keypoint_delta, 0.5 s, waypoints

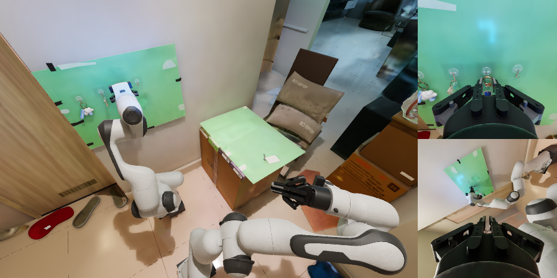R 241 556 291, -95 6 31, -10 89 -45, 11. L -447 471 782, -49 21 85, 87 0 50, 22. Camera 1512, 0 72 69, 100 0 0

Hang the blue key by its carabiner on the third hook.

R500500499501495504500503500 L496496504479501488518502510
